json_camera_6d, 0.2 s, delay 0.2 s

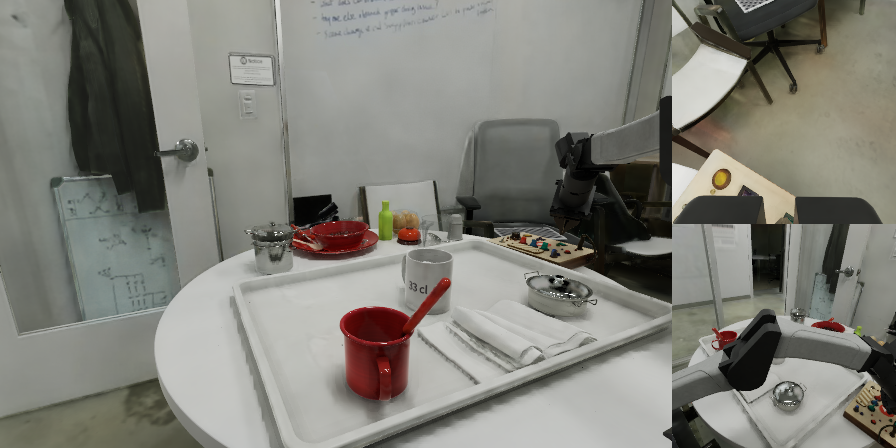R 557 17 874, 35 48 80, 82 25 -51, 0. Camera 316, -3 -97 -25
{"arm": {"position": [0.557, 0.017, 0.874], "rotation": [0.448, -0.840, 0.307, 0.822, 0.252, -0.511], "gripper": 0.000}}

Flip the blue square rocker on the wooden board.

{"arm": {"position": [0.557, 0.013, 0.876], "rotation": [0.443, -0.845, 0.298, 0.823, 0.252, -0.509], "gripper": 0.000}}
